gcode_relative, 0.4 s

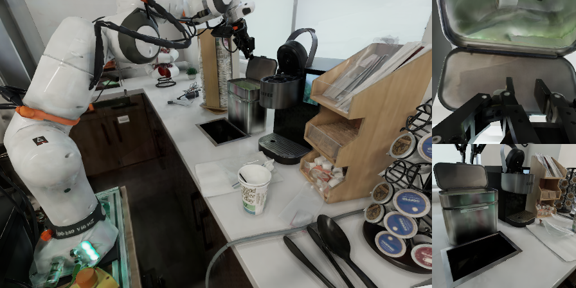R 767 328 341, 43 4 -90, -4 100 3, 30. Camera 196 -546 480, 34 80 -49, 90 -43 -8

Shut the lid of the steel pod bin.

G91 G1 X64.9 Y0.7 Z25.8 A0.8 B-14.6 C2.4 S0.0
